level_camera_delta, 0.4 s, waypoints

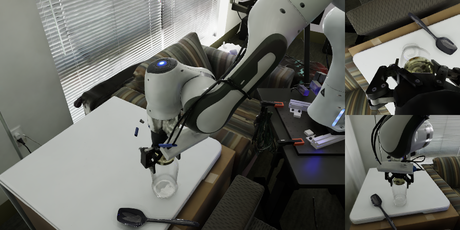R -21 632 529, 1 100 -1, -81 0 -59, 88. Camera 760, 0 63 77, 100 0 0

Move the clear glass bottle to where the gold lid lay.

R498415500500500500501
